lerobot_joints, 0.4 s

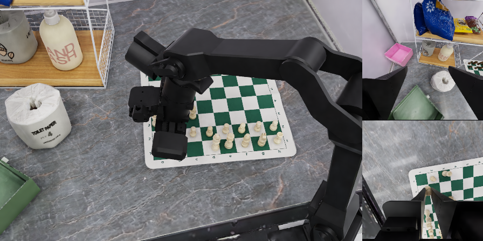R joints 41 104 75 -52 -5 -32, 262 -57 70, 5 16 -99, 96 -28 0, 8. L joints 0 70 74 -44 0 0, 354 306 293, 77 0 -64, 0 -100 0, 86. Camera -125 3 712, 53 -12 -84, -21 -98 1
{"right_j1.pos": 41.2, "right_j2.pos": 103.9, "right_j3.pos": 74.5, "right_j4.pos": -52.2, "right_j5.pos": -4.8, "right_j6.pos": -32.2, "right_grip.pos": 9, "left_j1.pos": 0.0, "left_j2.pos": 69.8, "left_j3.pos": 74.0, "left_j4.pos": -44.0, "left_j5.pos": -0.1, "left_j6.pos": 0.1, "left_grip.pos": 100}

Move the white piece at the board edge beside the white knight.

{"right_j1.pos": 37.2, "right_j2.pos": 104.9, "right_j3.pos": 75.9, "right_j4.pos": -53.1, "right_j5.pos": -5.4, "right_j6.pos": -35.9, "right_grip.pos": 0, "left_j1.pos": 0.0, "left_j2.pos": 69.8, "left_j3.pos": 74.0, "left_j4.pos": -44.0, "left_j5.pos": -0.1, "left_j6.pos": 0.1, "left_grip.pos": 100}
